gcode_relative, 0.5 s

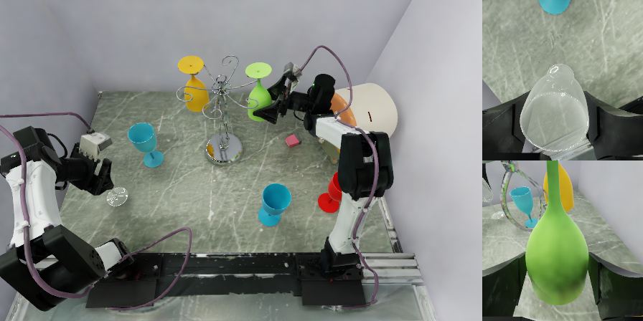R 473 -95 231, 24 97 1, 97 -24 -7, 80. L 226 377 161, 50 -30 -81, -51 -86 1, 68. Camera -124 -4 854, 52 -4 -86, -1 -100 4

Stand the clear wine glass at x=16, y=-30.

T1 G91 G1 X0.1 Y0.0 Z0.8 A0.0 B0.0 C0.0 S39.7
T2 G91 G1 X0.0 Y0.0 Z0.0 A0.0 B0.0 C0.0 S26.4
